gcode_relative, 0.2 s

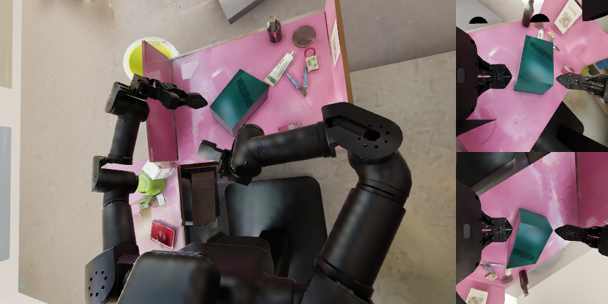R 396 -30 83, 57 8 -82, 71 -55 44, 0. L 531 126 82, -5 -48 -87, -76 59 -28, 0. Camera 273 -237 853, 5 34 -94, -11 -93 -35

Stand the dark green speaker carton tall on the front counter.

T1 G91 G1 X1.7 Y1.4 Z-4.6
T2 G91 G1 X-1.0 Y-2.2 Z-4.2
